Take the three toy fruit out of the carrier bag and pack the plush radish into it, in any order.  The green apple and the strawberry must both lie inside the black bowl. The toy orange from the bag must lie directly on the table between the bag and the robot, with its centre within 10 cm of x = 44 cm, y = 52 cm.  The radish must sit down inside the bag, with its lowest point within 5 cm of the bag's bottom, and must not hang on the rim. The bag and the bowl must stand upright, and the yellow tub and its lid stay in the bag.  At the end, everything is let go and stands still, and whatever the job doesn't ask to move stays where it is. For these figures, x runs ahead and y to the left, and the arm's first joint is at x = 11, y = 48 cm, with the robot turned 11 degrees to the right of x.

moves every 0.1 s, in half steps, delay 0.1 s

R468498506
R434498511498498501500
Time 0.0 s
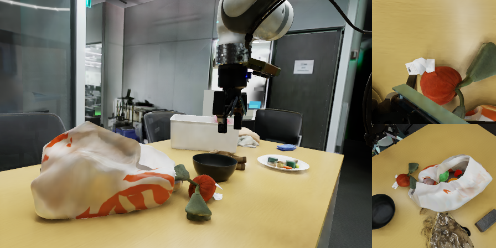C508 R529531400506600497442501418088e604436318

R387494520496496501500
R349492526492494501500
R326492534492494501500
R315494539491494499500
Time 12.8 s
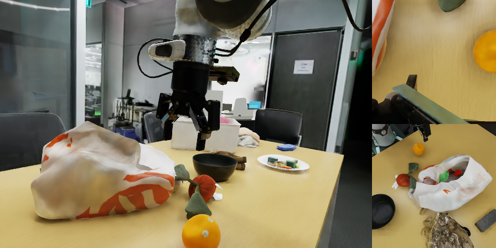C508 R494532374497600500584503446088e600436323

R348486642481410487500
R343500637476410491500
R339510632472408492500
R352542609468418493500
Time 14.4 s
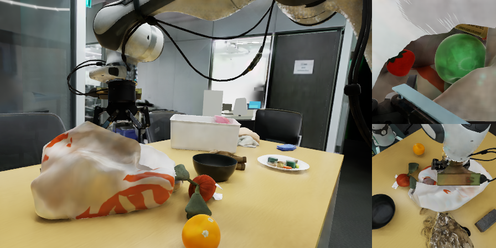C508 R457546404512596476597495525088e546456354

R496506499
hold
hold
R502494499
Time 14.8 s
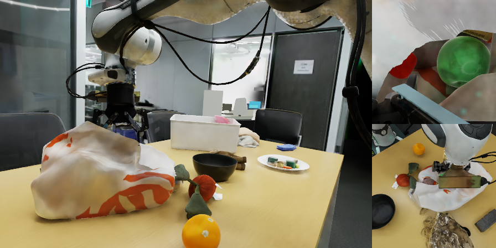C508 R456548405512596474597495525088e545457355

R504496499
R504498499
R504498499
R504498499
R504498499
R504498499
R504498499
R504498499
R504498499
R504500499
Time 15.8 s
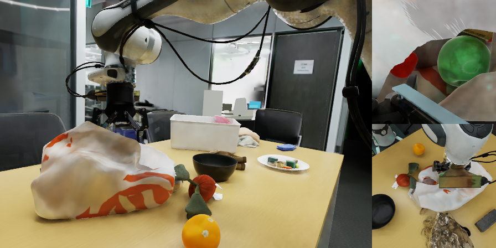C508 R456547405512596475597495526088e545457355

R504500499
R504502499
R504502499
R517530488496494499500
R530556476489488499500
R539582466485482501500
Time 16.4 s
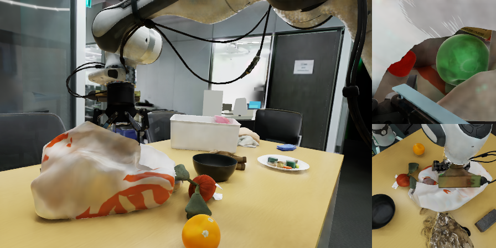C508 R458549403514595473596494527088e545457355

R540598462482480504500
R528602464487484506500
R518602465492490509500
R507588470496494508500
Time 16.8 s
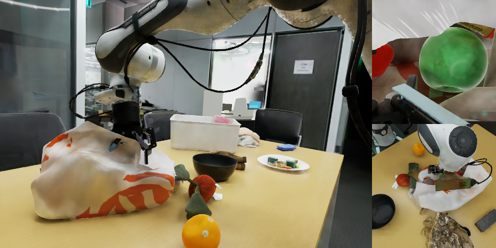C508 R464561398518593468594494534088e545457355

R500576475497496509500
R496564480499496509500
R493560485499498509500
R491544492499498509500e502508518
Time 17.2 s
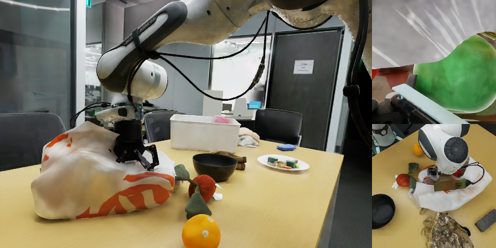C508 R467572393518593468594494535088e545457355

R487530498498498507500e502508518
R487518504498498507500
R487512511502498506500
R485512513502498506500
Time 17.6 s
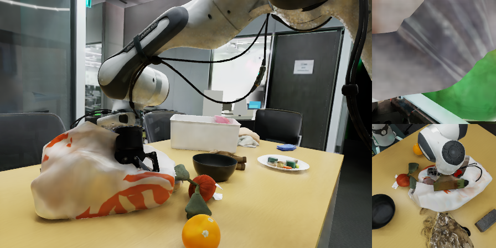C508 R467575392517592466594496535088e546457356

R485512511504496505500
R489512510
R492510507
R496506506
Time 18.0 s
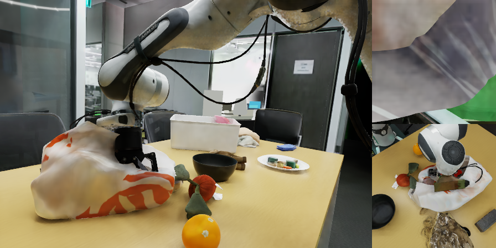C508 R466576392515593467594497535088e546457357

R497502503
R497498503
R497496503
R498496501
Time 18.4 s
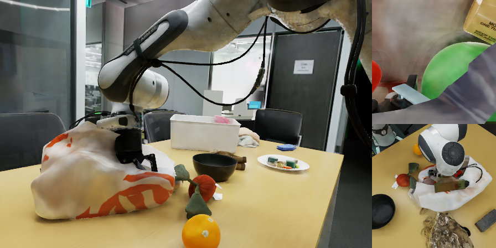C508 R466576393515593468593497536088e546458357

R498498501
hold
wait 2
R500498500498500501460
R500498500498500501460
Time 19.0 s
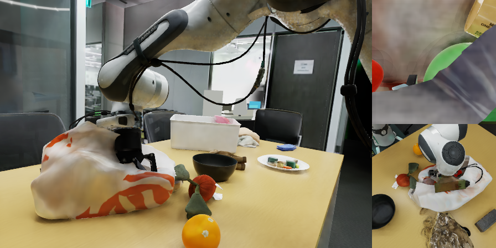C508 R465576393515593468593498536087e546458357

R500498500498500501460
R502498499497500499460
R495466510497502499460
R488436521497502499460
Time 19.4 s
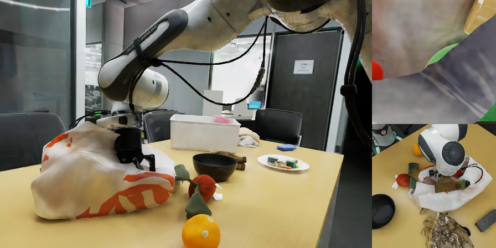C508 R465576393515594468593498536077e546458357

R471396541
R459370553
R457350567508512499490e504506518
R462344576518522496490e506502511
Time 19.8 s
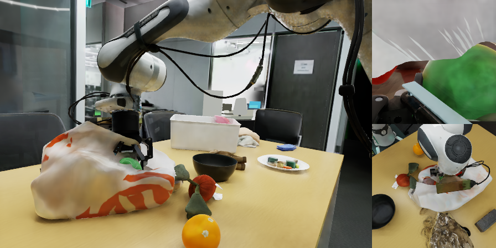C508 R461562399514593467593499536077e546457358

R488350580530544496490
R513354580539562496490
R558388580538578494490
R594416583534588493490
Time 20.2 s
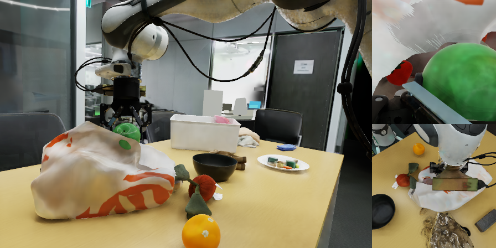C508 R458541412509597478599495516077e549455358

R627462585527596493490
R647498585523600494490
R657518581520602496490
R660526578518604496490
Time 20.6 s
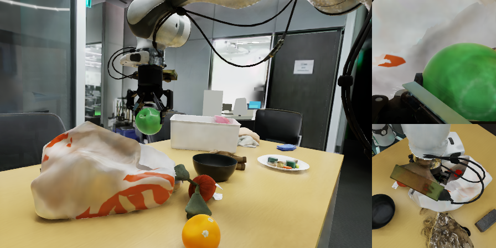C508 R477534430505599489593491464077e559448355

R661524574516604499490
R658522573515604501490
R656524571515600501490
R654528572513598502490
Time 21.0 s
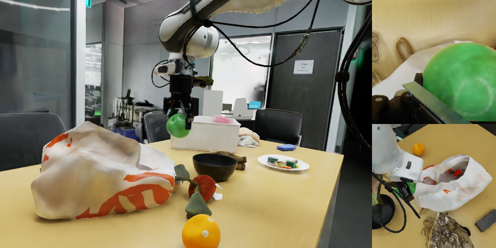C508 R500538445503600494563493423077e567444354

R639538564511588503490
R627546560509578503490
R609556551508566504490
R597562546508558504490
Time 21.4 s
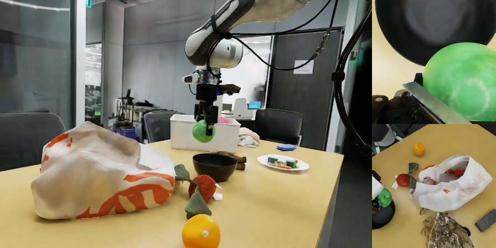C508 R521544457502600498528497404077e571444356

R583570542506548504490
R575576543504544505490
R549556528503530503490
R526534515503520503490
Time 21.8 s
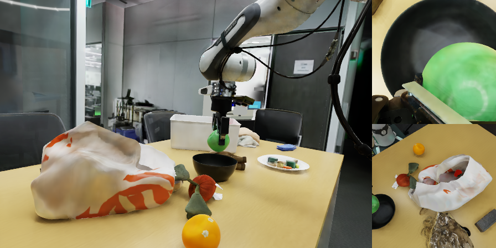C508 R534554464502600499509498400077e572445358

R503514503503512503490
R492500496502510506490
R492498496502508506490
R494498496502508506490
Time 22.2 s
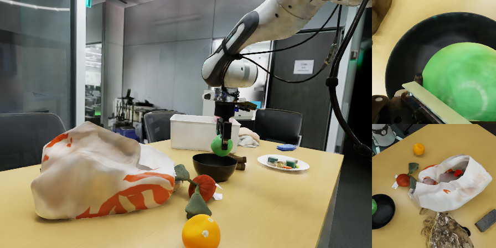C508 R534556465502600499506498400077e572446360

R496498495503506503490
R500498494
R501498491
R503498491
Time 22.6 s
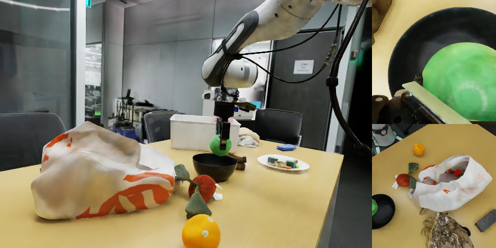C508 R534556465501600500503500400077e572446360

R502496493
R503496497
hold
hold
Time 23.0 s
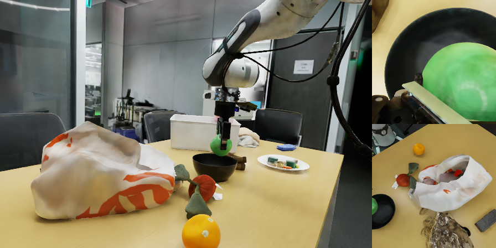C508 R534555464500600500503500400077e572445359

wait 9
R499530503
R497556503
R497578503
R495588504
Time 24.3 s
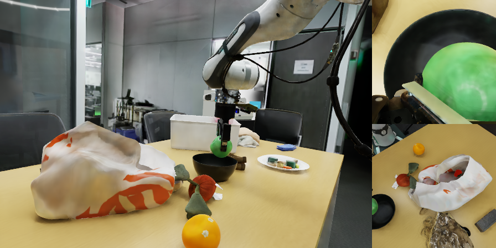C508 R534560464500600500502500400077e571446360

R495580504
R495568504
R495556504
R494550502
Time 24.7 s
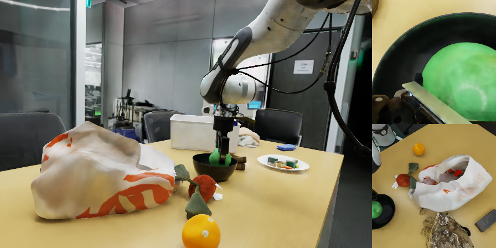C508 R534571464501600500502500400077e568449364

R494534502
R494520502
R496510501
R496504501
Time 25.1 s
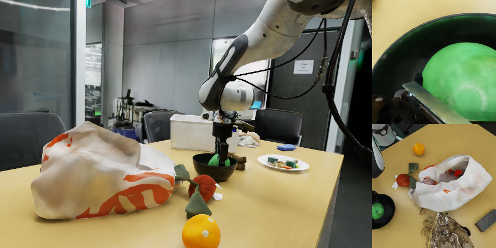C508 R534575464502600500502500400077e566450365

R496502501
R496502501
R496502501
hold
